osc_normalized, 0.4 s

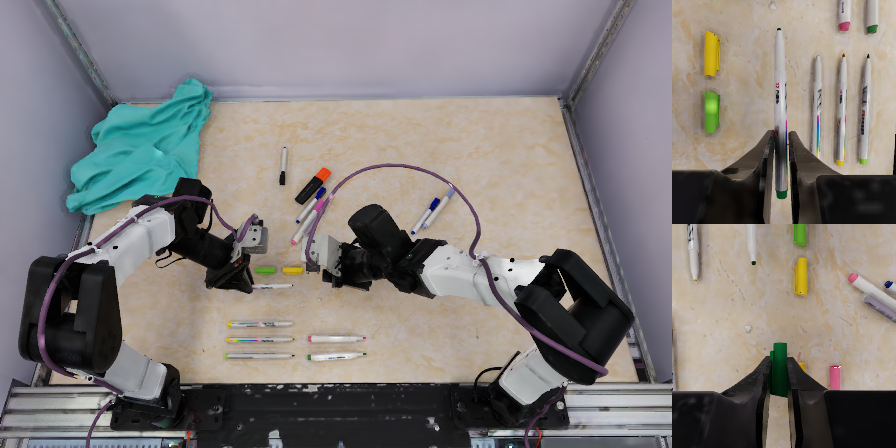R 232 4 79, 17 74 -65, 98 -4 20, 13. L 218 166 78, -13 -71 -69, -98 -2 21, 9. Camera -156 -26 969, 49 2 -87, 0 -100 -3

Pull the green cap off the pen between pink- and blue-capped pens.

[0.246, 0.153, -0.126, 0.006, 0.205, -0.003, 1.00, -0.080, 0.016, -0.157, -0.006, -0.214, 0.002, 1.00]
